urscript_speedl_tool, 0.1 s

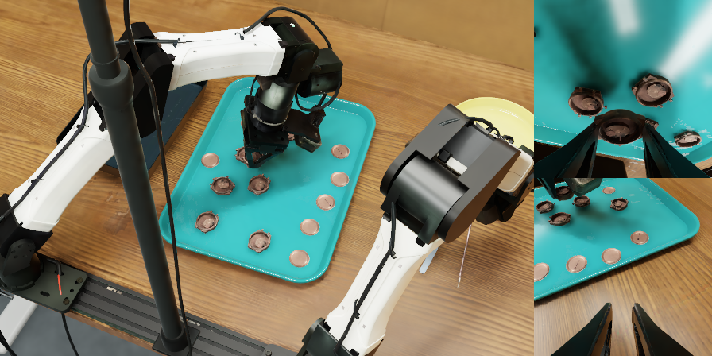R 218 930 665, -61 56 56, 68 2 73, 14. L -23 943 742, -25 97 -4, 10 -1 -99, 37. Camera 999, 0 81 59, 100 0 0

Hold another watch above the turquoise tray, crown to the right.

speedl(in_tool([0.000, 0.000, 0.000, 0.00, 0.00, 0.00]), a=5) # right
rq_move(218) # right
speedl(in_tool([-0.020, -0.008, 0.001, -0.14, 0.00, -0.73]), a=5) # left
rq_move(186) # left
